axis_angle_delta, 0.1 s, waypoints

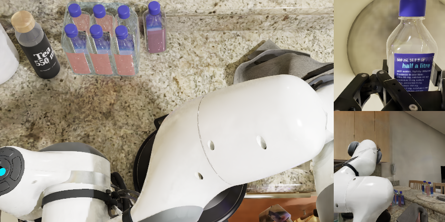R 656 -172 109, -3 2 -100, 94 33 -2, 60. Camera 452 -14 967, -3 -42 -91, -100 7 0

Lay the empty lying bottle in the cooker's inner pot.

position: 0.0 0.0 -2.9; rotation: -0.34 -0.50 -0.80 2.4; gripper: 2.0
